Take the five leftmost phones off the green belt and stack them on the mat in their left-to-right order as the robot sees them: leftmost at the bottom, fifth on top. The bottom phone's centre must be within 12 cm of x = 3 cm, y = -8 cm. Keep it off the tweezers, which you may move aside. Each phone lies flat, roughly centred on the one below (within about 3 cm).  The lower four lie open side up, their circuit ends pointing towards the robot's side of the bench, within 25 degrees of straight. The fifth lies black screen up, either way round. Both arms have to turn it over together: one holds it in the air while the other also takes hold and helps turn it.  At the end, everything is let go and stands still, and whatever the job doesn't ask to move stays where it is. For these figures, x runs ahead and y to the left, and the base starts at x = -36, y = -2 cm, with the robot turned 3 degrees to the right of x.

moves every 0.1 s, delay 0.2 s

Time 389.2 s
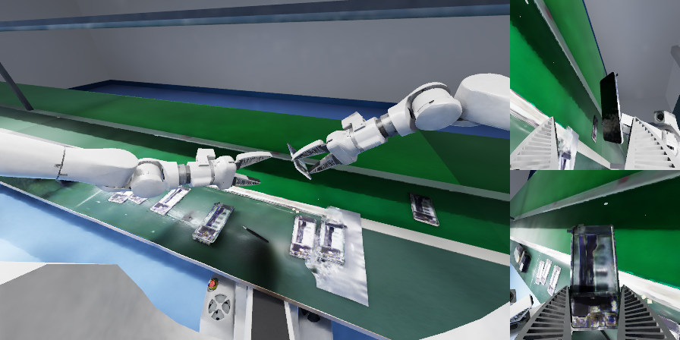C536 R534593382436566538572569502072e624546280 L504597379587523543527404497107e389515298 E500536

R489477505500502507500e497507503 L507490511498497483500
R488474507500501508500e495508505 L507493510498497481500
R488487502497500507500 L508495508498498481500
R489485503498500506500 L506495508498499482500
R491483504500500505500 L505494507498499482500e516535510
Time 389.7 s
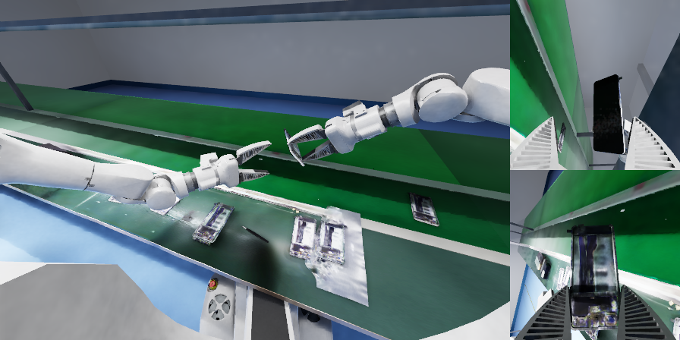C536 R529582385429558540564577500072e624547280 L507590385588498547499400498107e395524306 E500536

R493484504500500504500 L504493508498500482500e515536507
R493483504500500504500 L501499506496500482500
R493484504500500504500 L500499506497500485500
R494485504500500503500e495507505 L501496506498500487500
R494485504500500503500e494507506 L500494507498500488500e510527498
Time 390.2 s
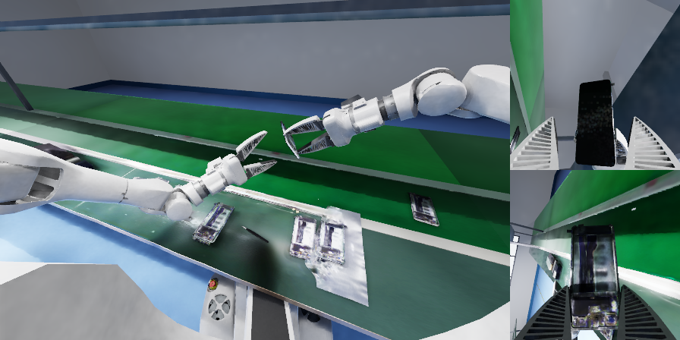C536 R525575387425553540558581500072e623547282 L509583390583471547467406499107e404539311 E500536

R493492501498500503500 L500494506498500490500e507528494
R494490502 L498505502497501492500
R494486504500500502500 L499500503499501493500
R495486505 L502494505500500495500e505515497
R496488504 L502493506499500496500e499513494
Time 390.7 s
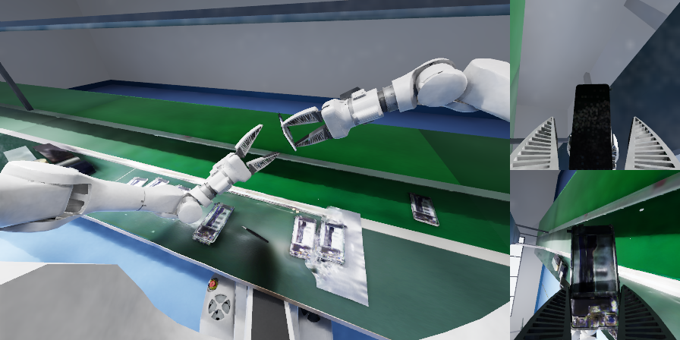C536 R523569388424551540556583500072e621548285 L508578394576456547450414500107e410549312 E500536

R497492502 L502504502
R498497502 L504503501
L504499503
L503498503e496508493
Re498506500 L500498503e495508493
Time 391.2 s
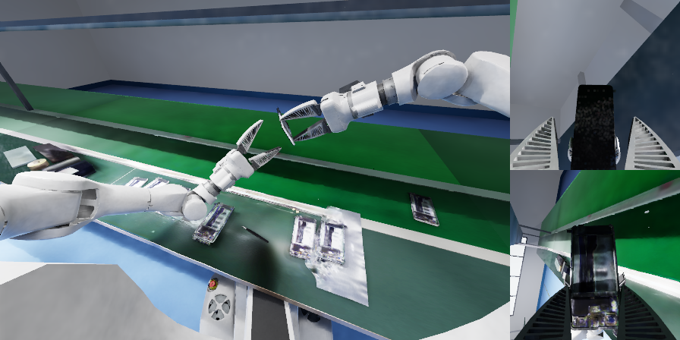C536 R522565389423550540555584500072e620548287 L510575396574453547446416501107e411553311 E500536

Re498506500 L500511497
R498501499 L500507498
L500504499
L501503498
L501502499
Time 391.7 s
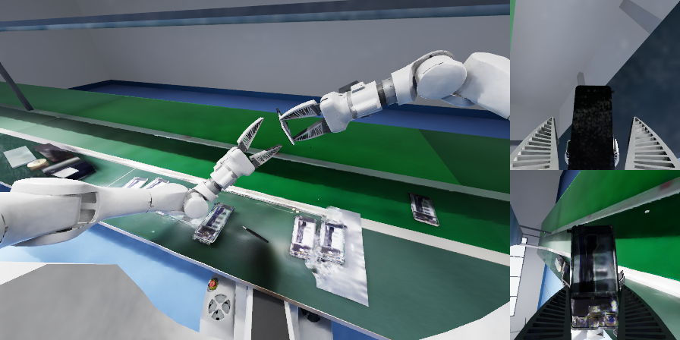C536 R521565390423550540554584500072e619549287 L510573398574452548445416500107e411555310 E500536

hold
hold
hold
hold
L505498503
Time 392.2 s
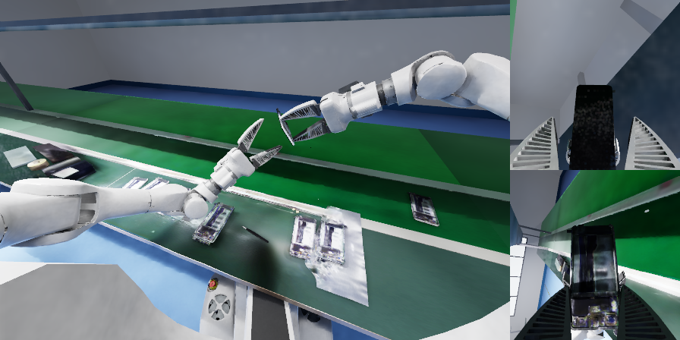C536 R521566389423550540554584500072e619549287 L510574397574452548445416501107e411555310 E500536

L509494507
L514488513
L516483516
L510487511e503505499
L507489510e501507497
L510499505
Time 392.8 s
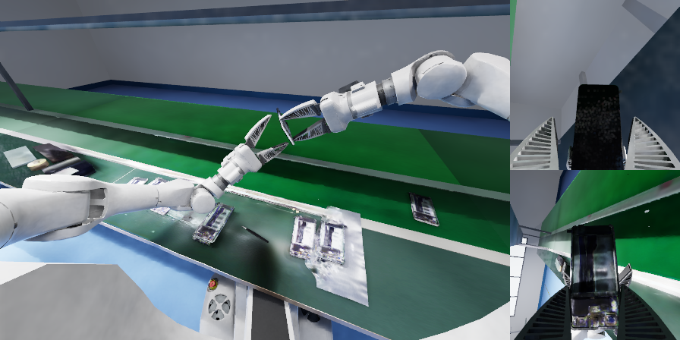C536 R521565390423550540554584500072e619549287 L516572400575453547446416502107e413554311 E500536

L508497503
L504495504500500500494
L504493506500500500494
L503491507
L502492506e502506498
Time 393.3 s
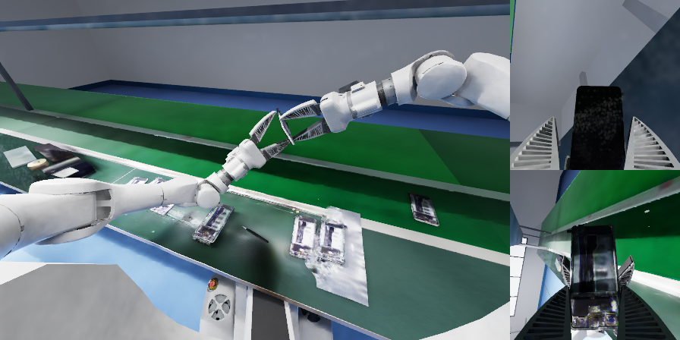C536 R521565390423550540554584500072e619549287 L520569403575454547447415501103e415556311 E500536

L500494504500499498494e501506497
Re498505500 L502504499499500499494
Re498505500 L501500500500500500488
R500504498 L499497501500500500488
R501502499 L499497501500500500488
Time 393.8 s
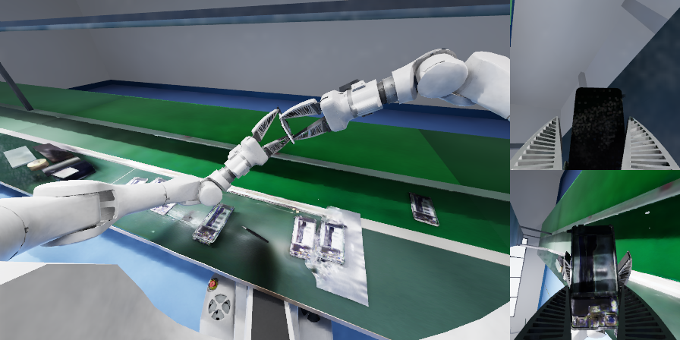C536 R521565390423550540554584500072e619550288 L521568404574453548446416501092e415557311 E500536

L499498501500500500488
L500498501500500499488
R499499499 L500499501500500499488
R498499498 L500499500500500500494
R498499498 L499499500500500500494
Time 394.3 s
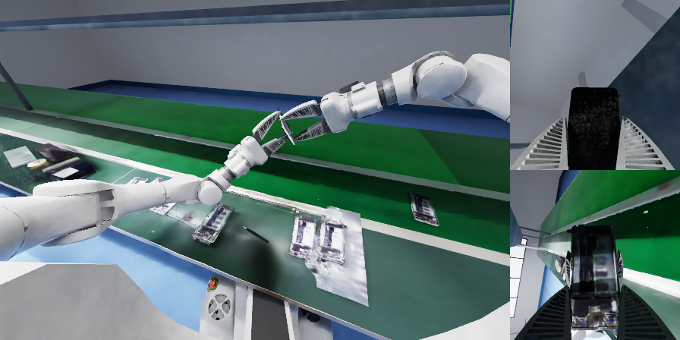C536 R522566390423550540554584499072e619550287 L521567404574453548446416501076e415557311 E500536

R498499498500500503500 L499499500500500502494
R499499499500500506500 L500499500500500505504
R499499499500500510500 L500499501500500510500
R499499499500499513500 L500499501500500513500
R499500498500499517500 L499499500500500516500e471484487
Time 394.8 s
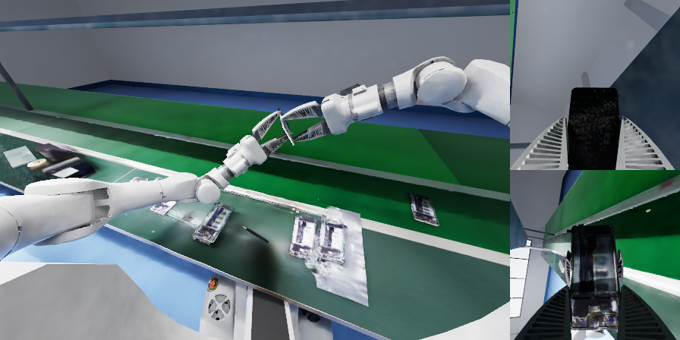C536 R522566390422547540551586499072e619551286 L521567404576456548449414501075e413556311 E500536

R499501498500499519500 L499500499500500518500e471482485
R499505496499499519500 L498504497500500519500
R499503497500500519500 L498502499501500520500
R499501499500500519500 L499500500501500520500
R499502499499500519500e482530496 L499501500500499519500
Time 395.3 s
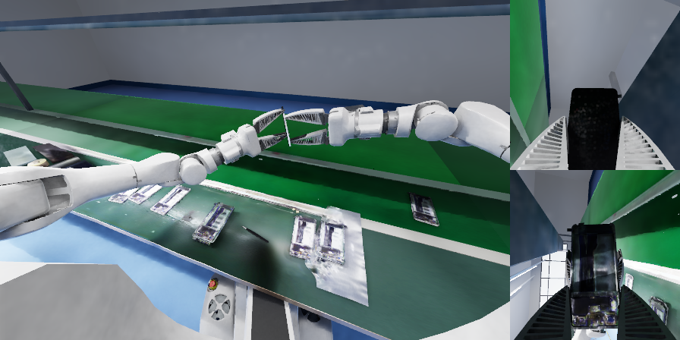C536 R522566390411519540521598500072e618560281 L521567404586481547478402501075e399545305 E500536

R499500499499500519500e479530498 L498499500500499519500
R499501499499500520500 L498500500500500519500
R499500499500500520500 L498498501501500519500e493485495
R499499500500500520500 L498498501501500519500e495487497
R499502500500500519500 L498502500500499518500
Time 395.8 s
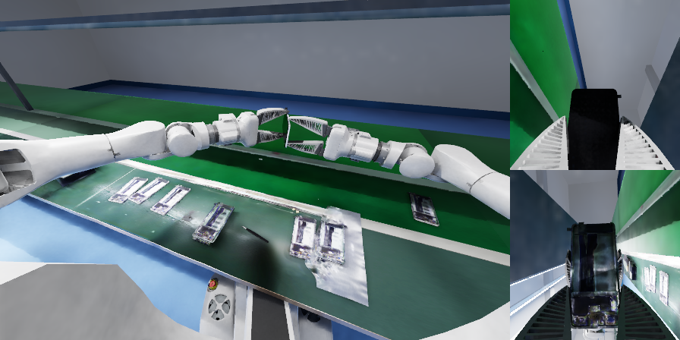C536 R522567390409489540488599501072e609573279 L521567404587512547513401500075e393532302 E500536

R499500500500500519500 L498500501501499519500
R500498501500500517500 L499497502501500517500
R500497501500500516500 L499496502501500515500
R500498501500500512500e487503508 L499497502501500511500
R500498502500500509500e494500506 L499497502501499507500
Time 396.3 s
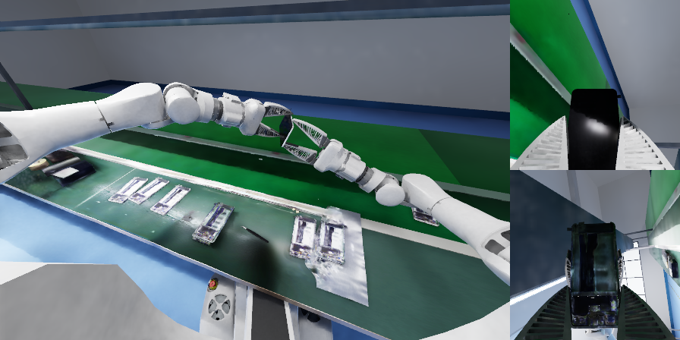C536 R522568389417460540457590501072e596583282 L521568404579538548544410500075e393525303 E500536

R501497502500500503500 L500497503500499503500
R500498502 L499498503
hold
hold
hold
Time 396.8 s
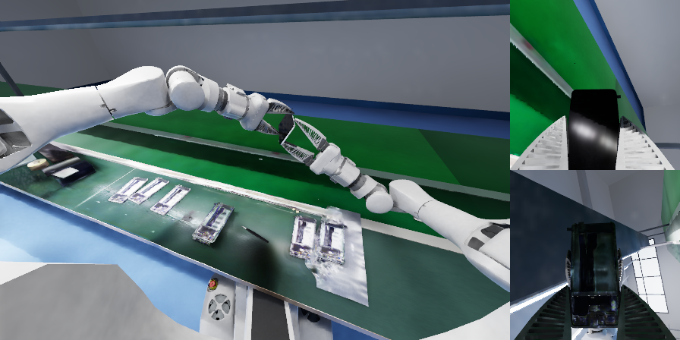C536 R522567390422452540448585501072e593583285 L521567404575545548552414499075e394522305 E500536

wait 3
R499501500501500500537
R499501500501500500537
R499502501500500499521
R499502500
hold
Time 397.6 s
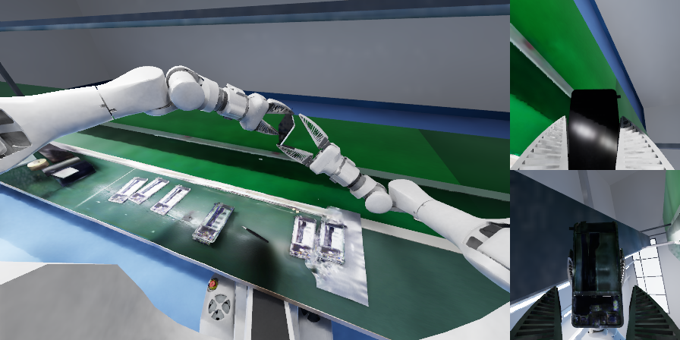C536 R522567390422452540448585501106e592583285 L521567404575545548552414500075e394522305 E500536

hold
hold
R506504498
R511507496
R520512491499500495500
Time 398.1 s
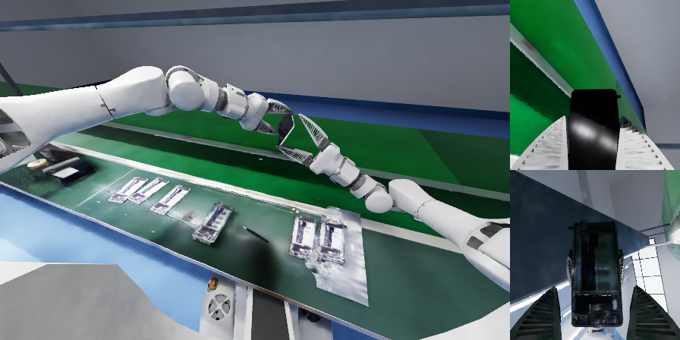C536 R522567389422452540448585501107e593583285 L520567404575545548552414500075e394522305 E500536

R527515487499500492500e527489489
R521509491500500495500
R523507494500500492500 L498502499500501502500
R528509491500500487500 L495504497500501504500
R521506492500500490500 L497502496501501503500
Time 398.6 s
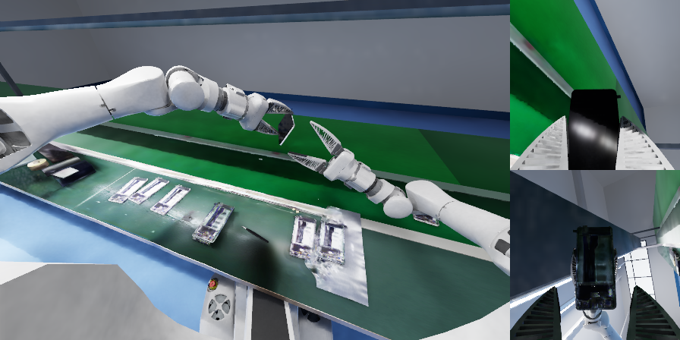C536 R532572385418459540455589501107e601580281 L520567405575546548552415500075e394521304 E500536

R520504493500500490500 L493507492501503506500
R524505492500500487500e528475491 L487513489501504510500
R527503493501500487500e529472491 L480517487501505514500e496497496
R526500496502501487500 L476520485502506516500e496497496
R516498499501501491500 L484517489501505511500
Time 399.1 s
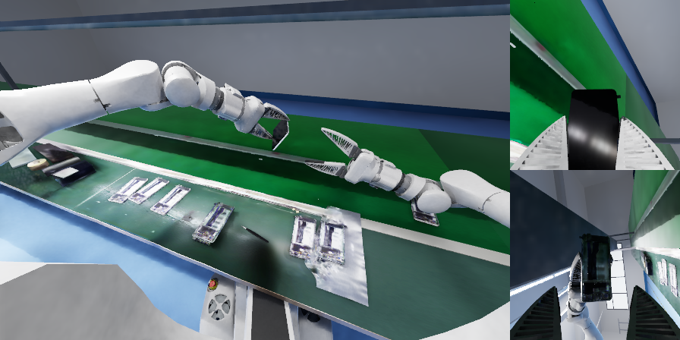C536 R542576381412475540472596499107e611573277 L516571402572552546560420499075e393519304 E500536

R513500499500500493500 L484516489501504511500
R513499498501500492500 L478519487502505515500
R511500498501500493500 L482515488503505512500
R510498498501500494500 L482515488503505512500
R511499498500500493500e510484497 L477521485503505514500
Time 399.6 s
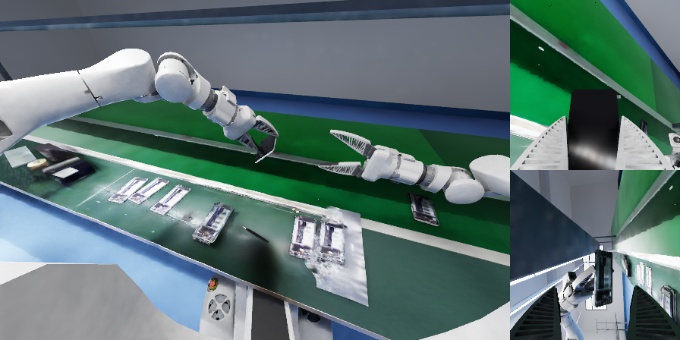C536 R551578379409491540490600500107e619563274 L505581395560568541577437491075e392517302 E500536

R509499498500500494500e509485498 L481517488503505512500
R510496500501500494500 L480518488503505512500
R510498500501500494500 L477521486503505514500
R508500498500500495500 L479520486503504512500
R507501497500500495500 L480519487503504512500
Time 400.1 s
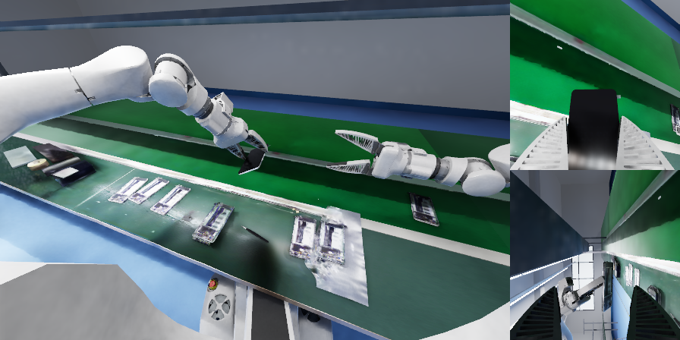C536 R556578378409500541500600500107e623558273 L494590389547578540588456482075e390515300 E500536

R508499497500500495500 L477523485503505513500e497495495
R508497498501499495500 L477523485503505513500e496494495
R508496499501499495500 L477518489504505511500
R508497499501500495500 L477521488504505511500
R509498499500500495500 L476525485504504511500
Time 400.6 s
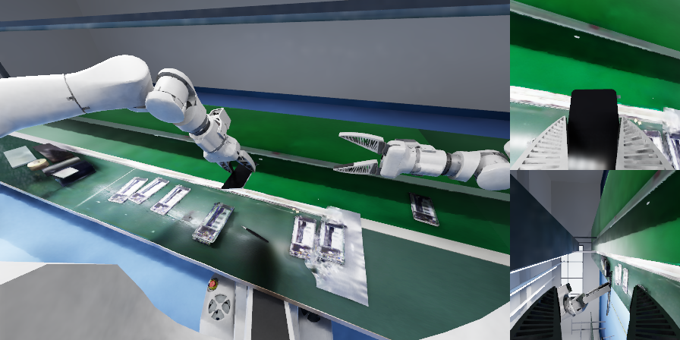C536 R559579376409509540510600500107e625554272 L483601381533585541594477474075e389514298 E500536

R506497499500500497500 L484518488502503508500
R505496500 L485519489502503506500
R505497499501500498500 L481524488503503507500
R506498499e503493499 L478530483502503508500e495503492
R504498500 L485520489501502506500e497499496
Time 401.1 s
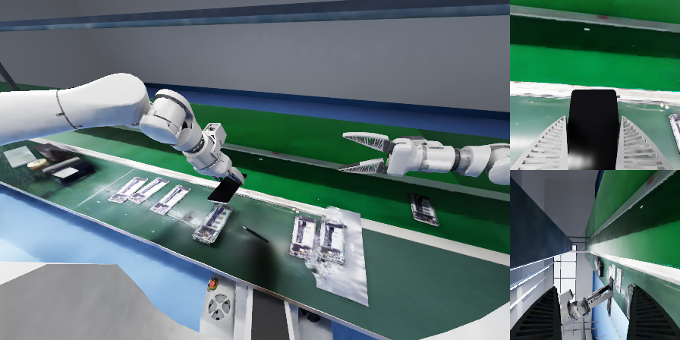C536 R563579376410514540515599499107e626552271 L473611376522586545594492468074e386516294 E500536

R502497502 L488512497502501502500
R501498502 L484521494502501502500
L484526489
L488524491
L490524493
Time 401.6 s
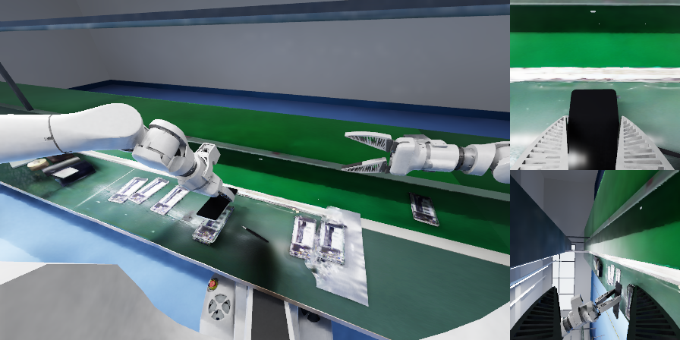C536 R564579375410515540516599500107e626550271 L465623371517587546594500466074e384518290 E500536

L493521495
L497517497
L498513500
L500511500
L500508501
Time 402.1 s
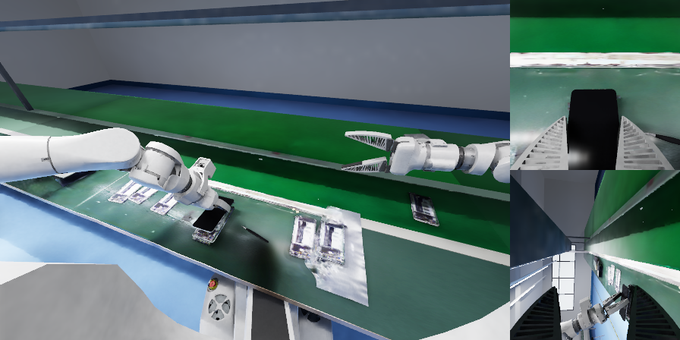C536 R564578375410515540516599500107e626550271 L461632368517587546594500466074e382522288 E500536

L501506501
L501503501501501501526
L501502500501501501526
L500501500501501500516
hold
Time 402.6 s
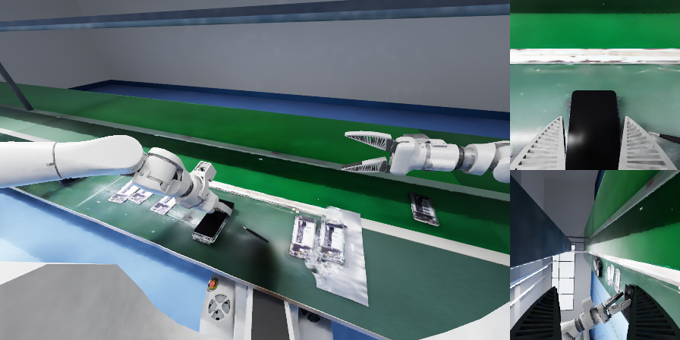C536 R564579375410515540516599500107e626550271 L461635368517587546594500466091e383523288 E500536

hold
hold
hold
L501496500
L501492500
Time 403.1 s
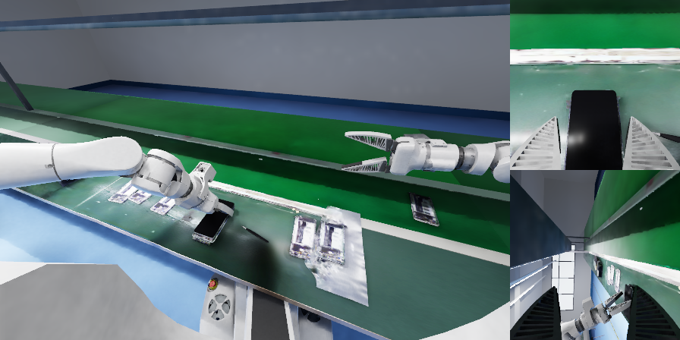C536 R564579375410515540516599500107e626550271 L461635368517587546594500465099e382523288 E500536

L500482501
L499477499
L499483500
L499486500
L500486499
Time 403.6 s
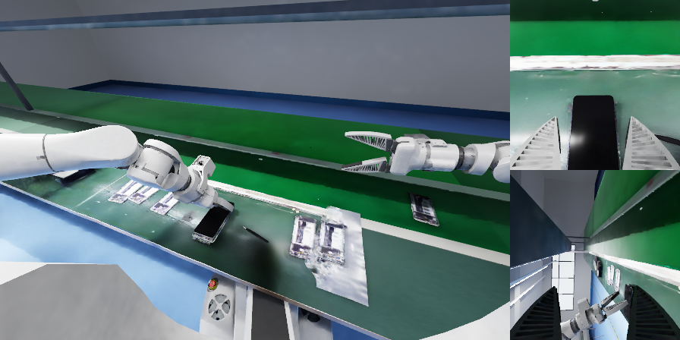C536 R564579375410515540516599500107e626550271 L461629368517587547594500465099e382521287 E500536

L500485499
L500488499
L499491499
Re502495499 L499492499
Re502495499 L500492499e501491501
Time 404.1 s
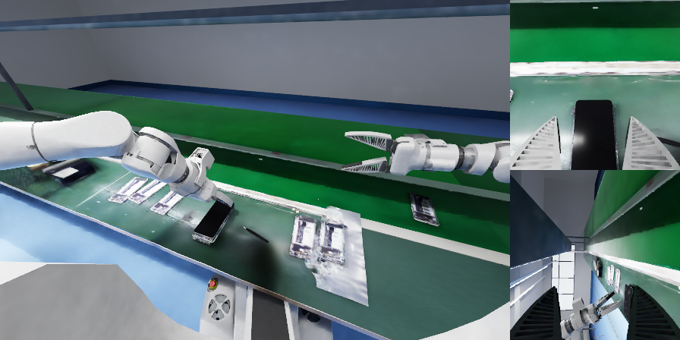C536 R564579375410515540516599500107e626550271 L461623369517587547594500465099e381518286 E500536

R501491503 L500492499e501491502
R500497500 L502485505
R500501499 L502492501
L501497499
hold
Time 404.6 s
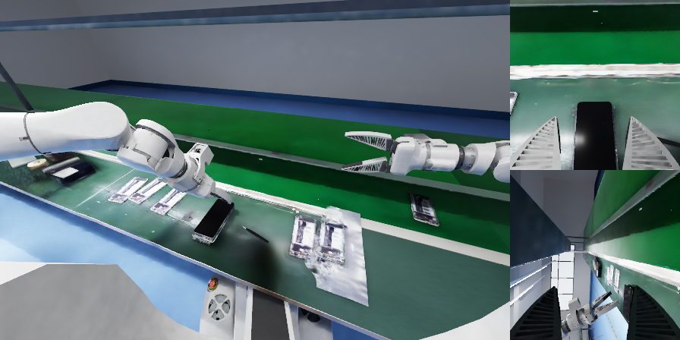C536 R564579376410515540517599500107e627549271 L461620369517587547594501465099e381515285 E500536

hold
hold
hold
hold
hold
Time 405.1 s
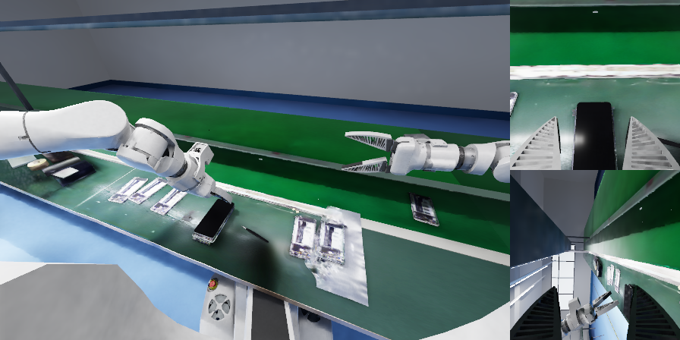C536 R564579375410515540517599500107e627549271 L461619368517587547594500465099e381515285 E500536

hold
hold
hold
hold
hold
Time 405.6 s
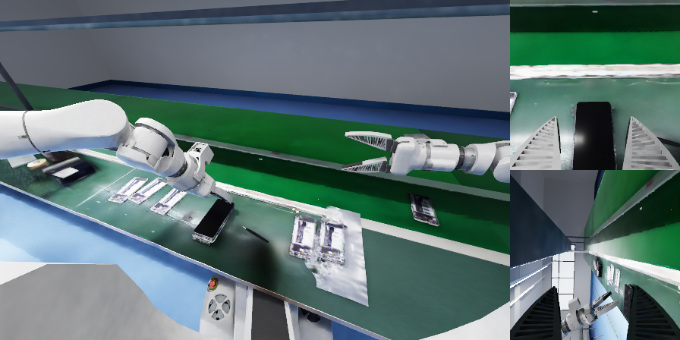C536 R564579375410515540517599500107e627549271 L461619368517587546594500465099e381515285 E500536

hold
hold
hold
hold
hold
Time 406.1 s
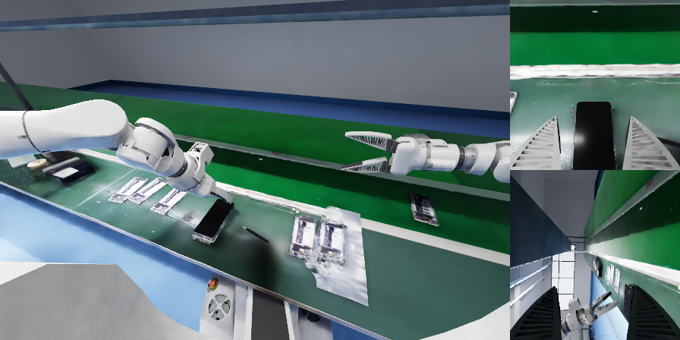C536 R564579375410515540517599500107e627549271 L461619368517587546594500465099e381515285 E500536

hold
hold
hold
hold
hold
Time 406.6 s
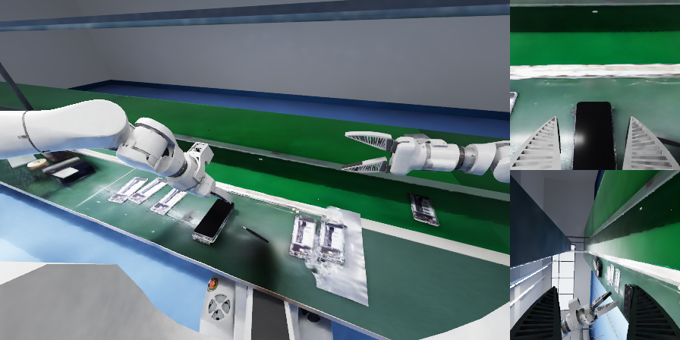C536 R564579375410515540517599500107e627549271 L461619368517587546594500465099e381515285 E500536

done
